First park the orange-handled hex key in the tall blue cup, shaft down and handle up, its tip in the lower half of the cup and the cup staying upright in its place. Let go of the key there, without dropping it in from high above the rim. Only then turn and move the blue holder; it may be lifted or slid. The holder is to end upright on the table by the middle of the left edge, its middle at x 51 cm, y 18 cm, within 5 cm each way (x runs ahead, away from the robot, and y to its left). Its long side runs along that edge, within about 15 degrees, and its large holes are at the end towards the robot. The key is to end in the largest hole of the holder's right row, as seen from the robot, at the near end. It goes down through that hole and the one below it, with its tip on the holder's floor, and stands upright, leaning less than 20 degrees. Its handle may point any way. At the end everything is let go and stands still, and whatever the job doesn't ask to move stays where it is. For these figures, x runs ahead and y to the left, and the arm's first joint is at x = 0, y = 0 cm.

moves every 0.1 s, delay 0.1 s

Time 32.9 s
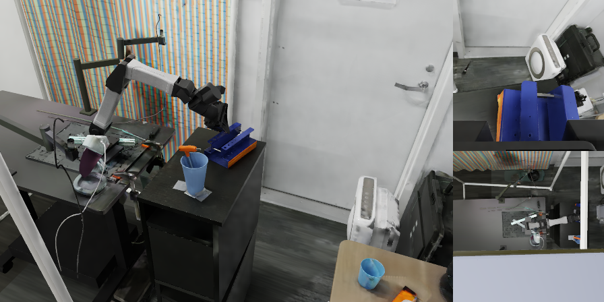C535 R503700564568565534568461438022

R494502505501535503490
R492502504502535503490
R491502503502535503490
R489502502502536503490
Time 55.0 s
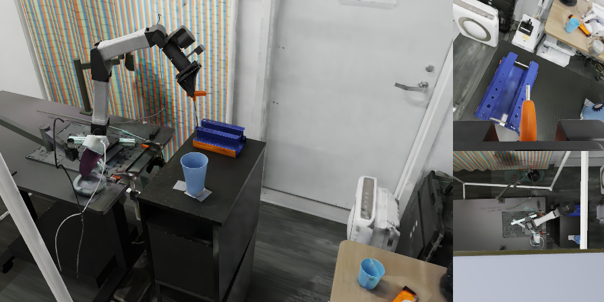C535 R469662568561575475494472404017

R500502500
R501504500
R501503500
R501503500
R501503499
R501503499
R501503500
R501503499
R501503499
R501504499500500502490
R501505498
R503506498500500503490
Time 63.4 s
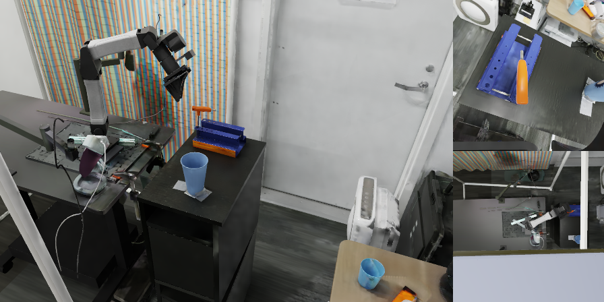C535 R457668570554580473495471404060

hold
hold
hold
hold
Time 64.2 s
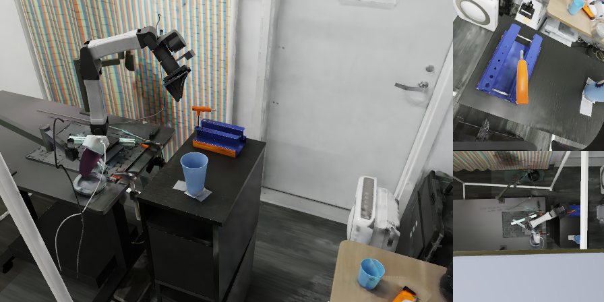C535 R457668570554580473495471404060

done
